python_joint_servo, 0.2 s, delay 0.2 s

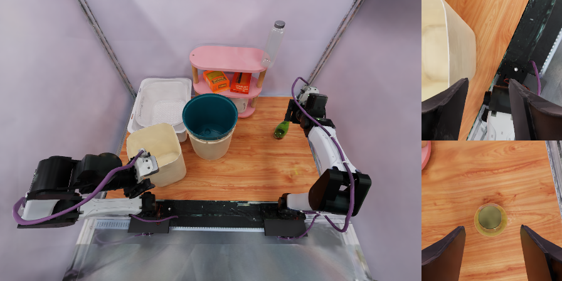R joints -9 81 66 -19 0 1, 409 -371 221, 82 -13 -56, -16 -99 0, 59. L joints -76 41 85 -91 -11 -3, 52 223 322, 34 -61 -72, -91 -40 -10, 44. Camera -112 11 859, 51 2 -86, 2 -100 -2
right.servo_j([-0.160, 1.407, 1.144, -0.330, -0.005, 0.010])
right.gripper.move(0.059)
left.servo_j([-1.322, 0.711, 1.490, -1.596, -0.183, -0.045])
left.gripper.move(0.044)

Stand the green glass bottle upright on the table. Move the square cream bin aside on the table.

right.gripper.move(0.060)
left.servo_j([-0.738, 0.691, 1.434, -1.503, -0.314, -0.132])
left.gripper.move(0.045)
